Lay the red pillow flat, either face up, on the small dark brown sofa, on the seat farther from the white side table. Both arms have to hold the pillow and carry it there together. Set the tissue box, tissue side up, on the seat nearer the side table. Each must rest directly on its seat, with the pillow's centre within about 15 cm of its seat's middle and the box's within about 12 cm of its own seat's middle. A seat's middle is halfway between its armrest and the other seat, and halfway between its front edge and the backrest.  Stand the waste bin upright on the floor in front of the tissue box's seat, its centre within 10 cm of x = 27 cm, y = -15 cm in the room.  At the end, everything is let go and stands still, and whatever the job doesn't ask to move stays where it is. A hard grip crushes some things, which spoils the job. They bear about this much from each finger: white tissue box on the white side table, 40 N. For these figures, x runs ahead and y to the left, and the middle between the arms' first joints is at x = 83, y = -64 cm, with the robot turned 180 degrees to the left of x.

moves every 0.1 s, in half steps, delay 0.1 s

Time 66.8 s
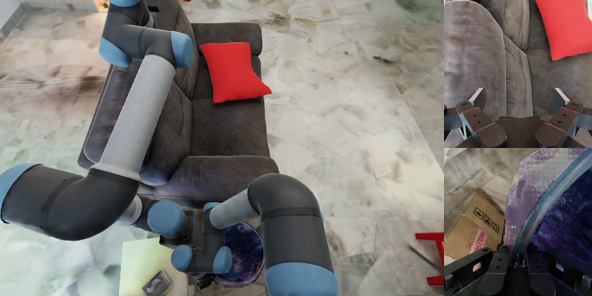C561 R496765242538589476561495579009 L444628427495588547600508496084

R482458497500512500491
R480456499500512500491
R480454499500512500491
R480452501500512500491
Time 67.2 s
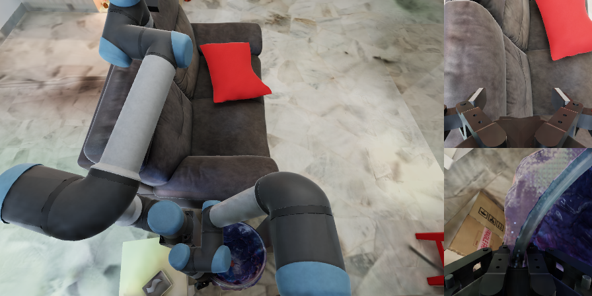C561 R495760241537589474565495576009 L444628427495588547600508496084

R480452501500512500491
R480450501500512500491
R480452501500512500491
R484464499500508500491
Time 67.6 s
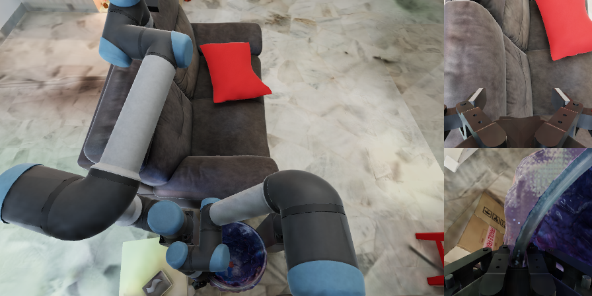C561 R493754241536589473569495573009 L444628427495588547600508496084

R488476500500506500491
R492486501
R494492501
R494496501
